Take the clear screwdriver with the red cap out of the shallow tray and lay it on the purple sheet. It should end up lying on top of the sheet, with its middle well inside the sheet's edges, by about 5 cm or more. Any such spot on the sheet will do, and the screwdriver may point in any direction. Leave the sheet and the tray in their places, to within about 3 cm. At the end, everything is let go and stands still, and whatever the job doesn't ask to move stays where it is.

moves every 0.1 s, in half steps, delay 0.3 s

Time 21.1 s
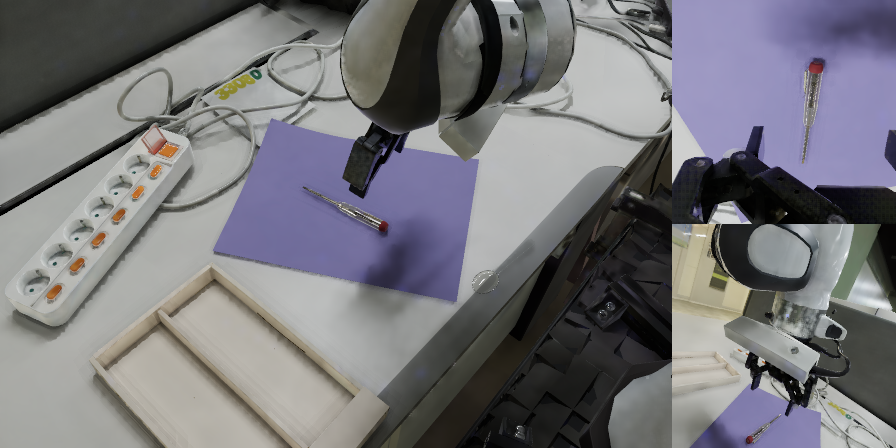C551 R512631376485598510447500415088e563478318

R512492490
R511490493
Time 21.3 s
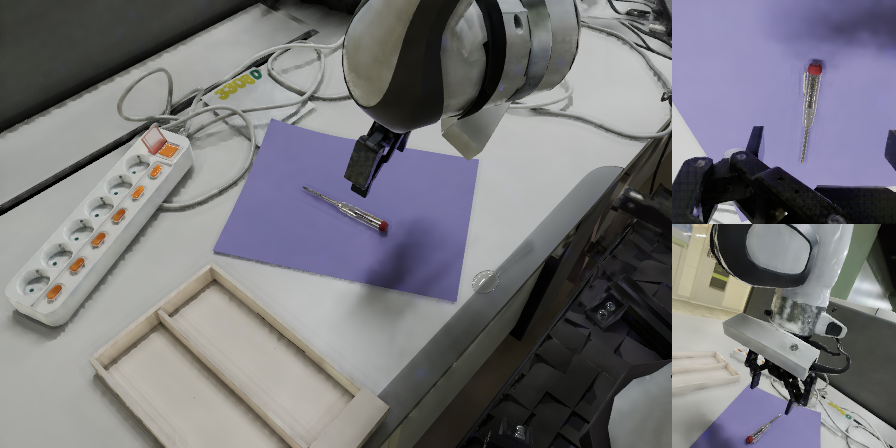C551 R512631375485598510447500415088e563478317

R508490496
R505492498
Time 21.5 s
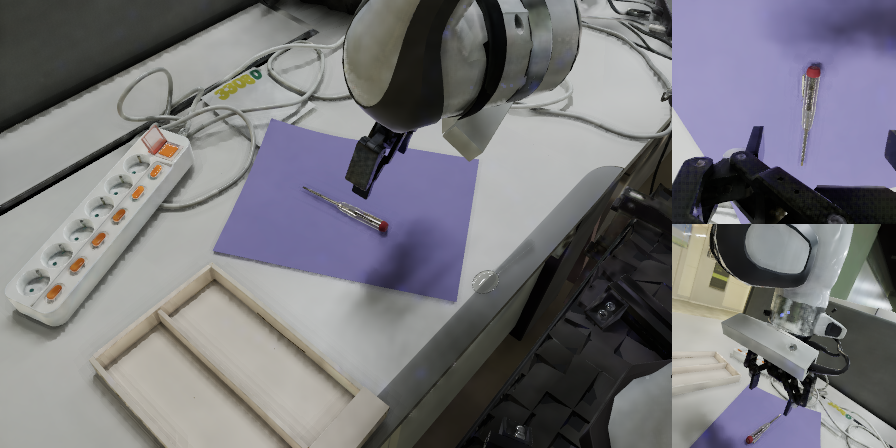C551 R513631375485598509446500416088e564478317

R503496499
hold
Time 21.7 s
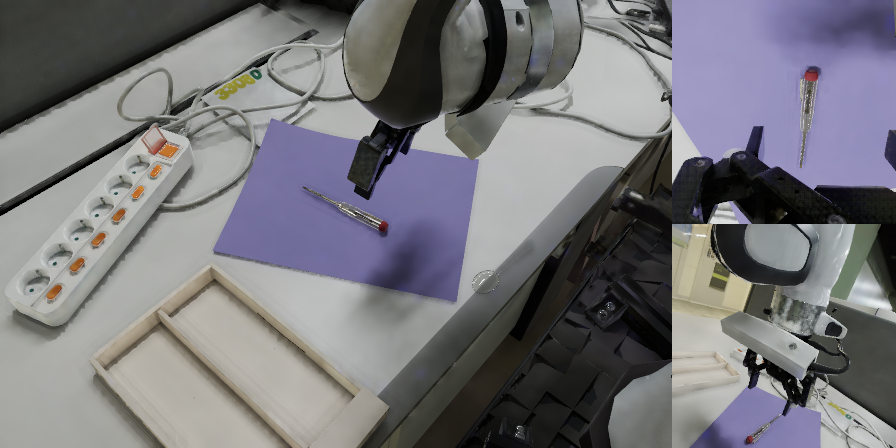C551 R513630374485599508446499416088e564477316

hold
hold
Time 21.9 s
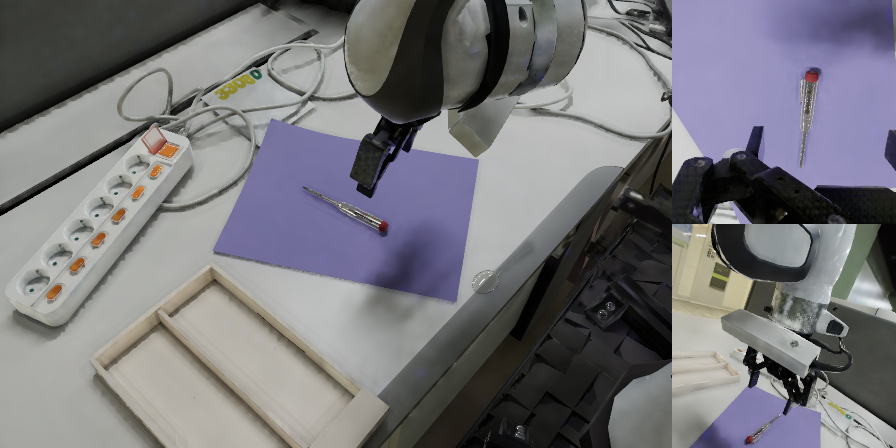C551 R514629374486599508447499415088e564477314

R497504501
R497504501
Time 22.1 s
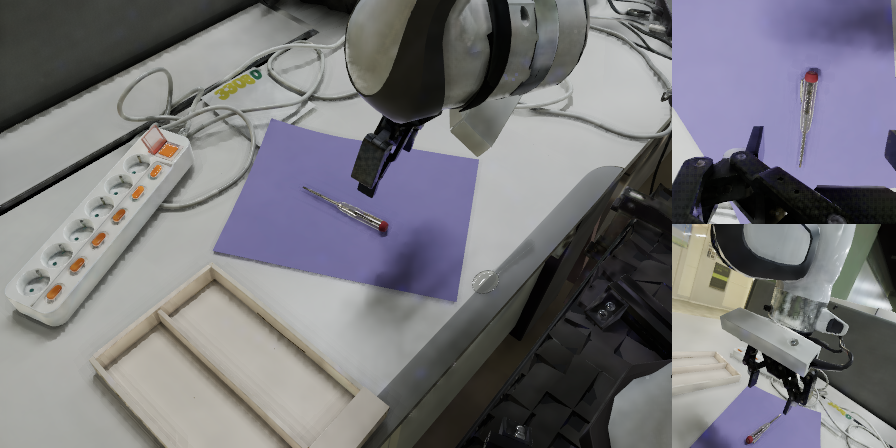C551 R514629374486599508447499415088e565477314

R497504501
R497504501
R497504501
R497504501
R497504501
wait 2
R497500503
R497500503
R496498505
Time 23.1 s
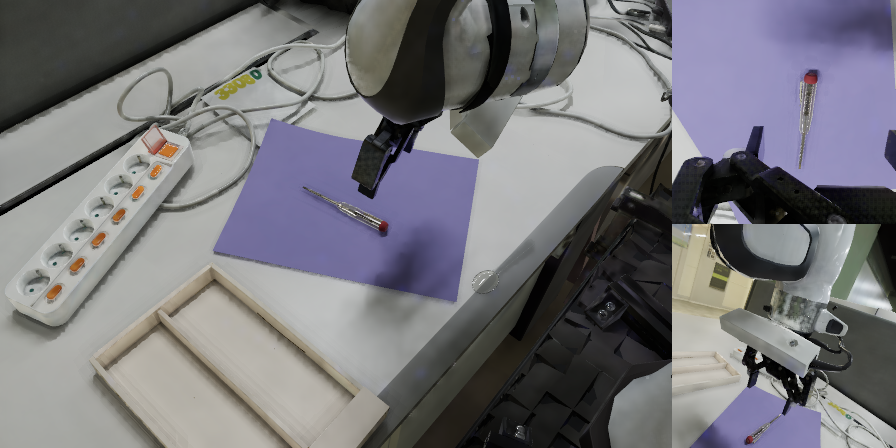C551 R514629374486599508447499415088e565477314

R496498505
R497500503
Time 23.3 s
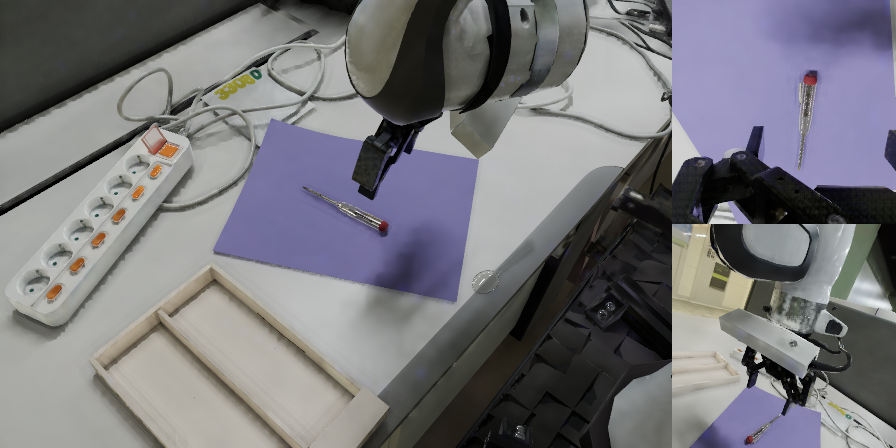C551 R514630373486599508447499415088e564477314

hold
hold
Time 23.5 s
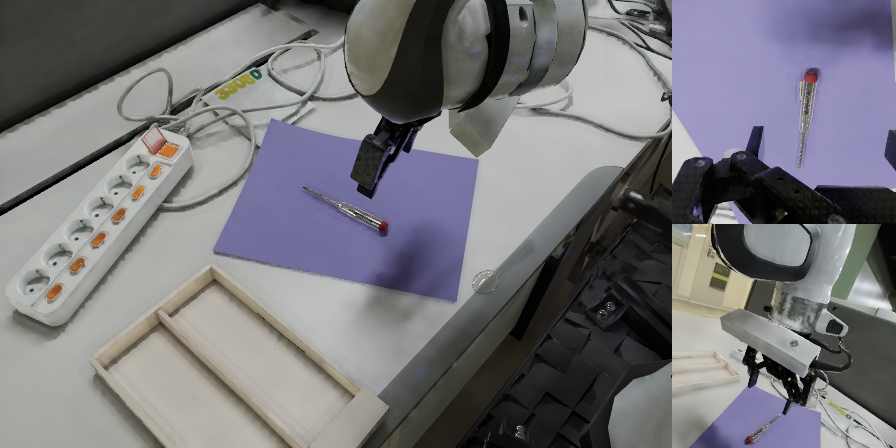C551 R514629374486599508447499415088e564477314

done
